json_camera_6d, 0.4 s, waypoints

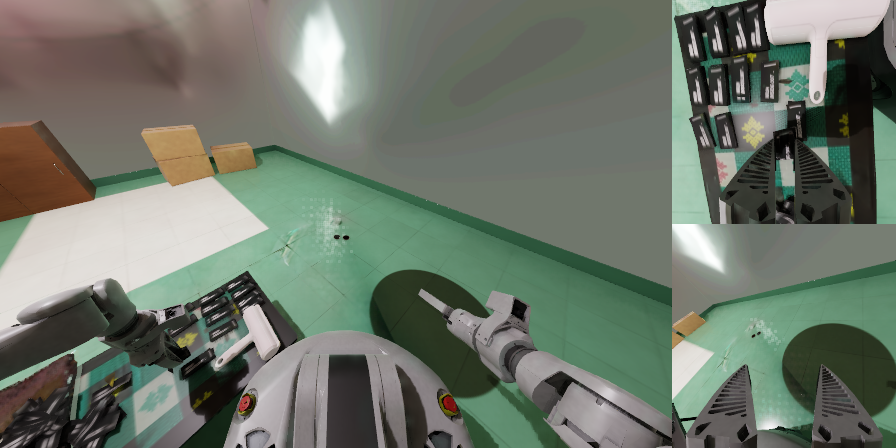R 307 234 545, 2 4 100, 86 51 -3, 119. L -488 405 575, -6 76 65, 62 54 -57, 32. Base. Camera 733, 0 -81 -59
{"right": {"position": [0.307, 0.234, 0.545], "rotation": [0.506, -0.862, 0.027, 0.862, 0.505, -0.034], "gripper": 0.119}, "left": {"position": [-0.488, 0.405, 0.575], "rotation": [0.784, -0.365, 0.503, 0.618, 0.536, -0.575], "gripper": 0.032}, "base": [0.000, 0.000, 0.000]}

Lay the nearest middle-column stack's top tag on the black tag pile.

{"right": {"position": [0.307, 0.234, 0.545], "rotation": [0.506, -0.862, 0.028, 0.862, 0.505, -0.034], "gripper": 0.119}, "left": {"position": [-0.464, 0.431, 0.571], "rotation": [0.784, -0.364, 0.503, 0.620, 0.502, -0.603], "gripper": 0.027}, "base": [0.000, 0.000, 0.000]}
